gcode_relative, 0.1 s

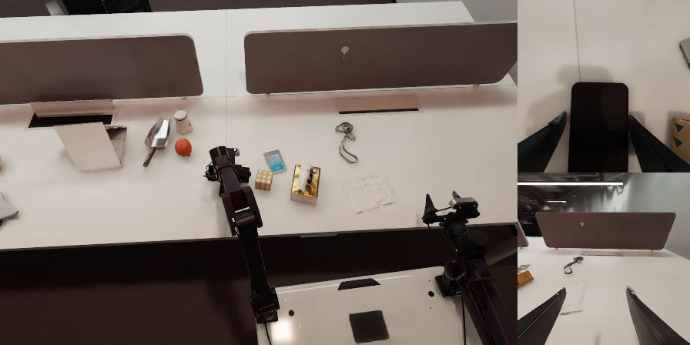R 249 -312 173, 100 -3 -2, -3 -100 -1, 88. L 522 375 12, 48 -10 -87, -20 -98 0, 87. Camera -180 345 1149, 52 -6 -85, -13 -99 0

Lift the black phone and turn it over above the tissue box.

T2 G91 G1 X-0.1 Y-0.7 Z0.4 A0.3 B0.0 C-0.1 S47.0
